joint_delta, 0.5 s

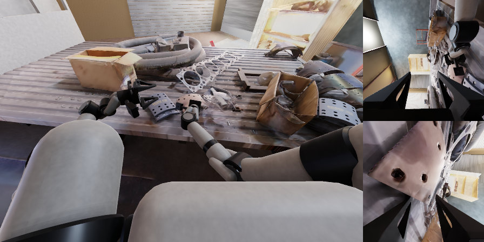R joints -8 -14 -28 -73 -92 47 -28, 679 -34 33, 83 -24 -50, 48 -14 86, 49. L joints -6 43 10 -100 -18 -75 -29, 498 169 258, 31 -95 1, 0 -1 -100, 59. Torso joints 440. Base. Camera 65 61 536, 70 0 -72, 0 -100 0

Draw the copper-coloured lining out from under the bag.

R471470546565511469538497 L500500500500500500500501 B500500500
